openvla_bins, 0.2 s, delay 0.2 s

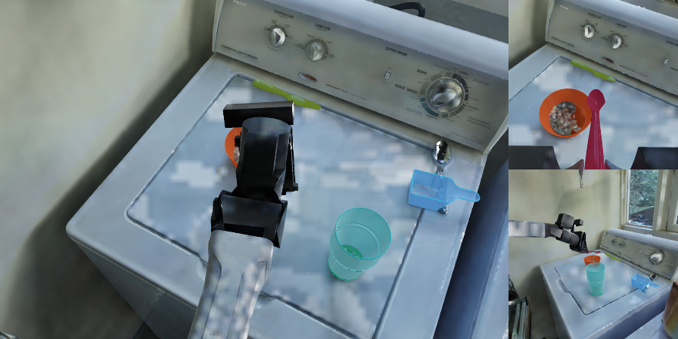R 34 -3 721, 14 -43 89, 98 -3 -17, 21. Camera 756, -1 -55 -84

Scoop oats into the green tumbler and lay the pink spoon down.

123 124 122 116 123 119 0
